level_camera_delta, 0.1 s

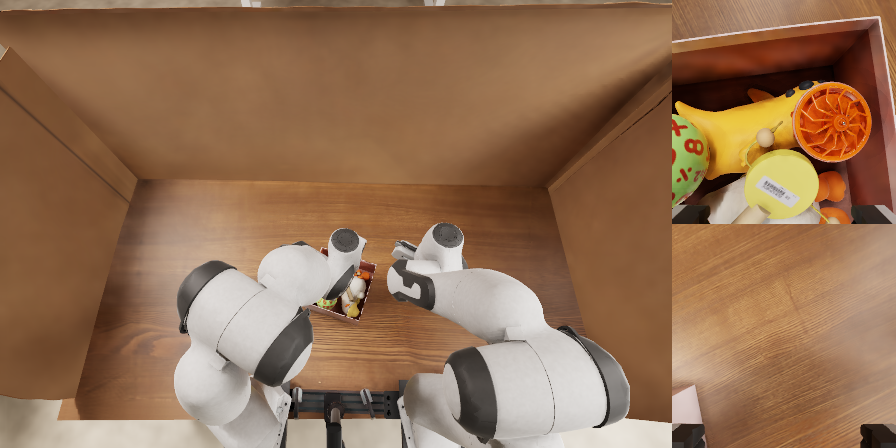R 246 1047 326, 0 100 0, 86 1 -50, 77. L 14 1102 335, 0 100 0, 45 0 89, 68. Camera 1223, -1 91 42, 100 1 0

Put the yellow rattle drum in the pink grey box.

R500500500500500500501 L500460499499500500510
